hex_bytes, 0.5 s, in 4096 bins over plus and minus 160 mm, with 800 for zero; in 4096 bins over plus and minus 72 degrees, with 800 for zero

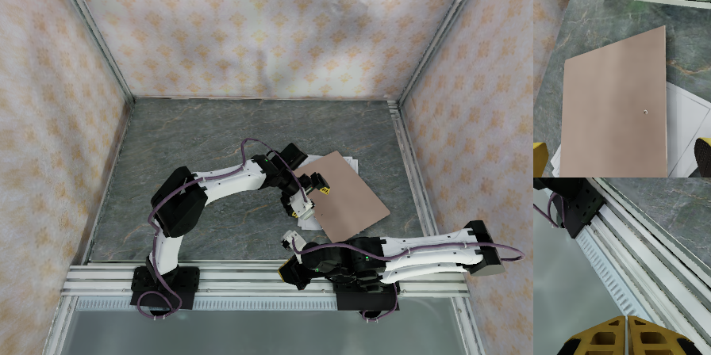R 52 809 164, -71 70 2, 54 54 64, 0. L 157 825 377, 71 67 -20, -68 60 -41, 92. Camera 949, 1 87 49, 100 -1 0

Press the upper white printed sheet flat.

800800800800800800FFF7FE80B80D8087FE80A004
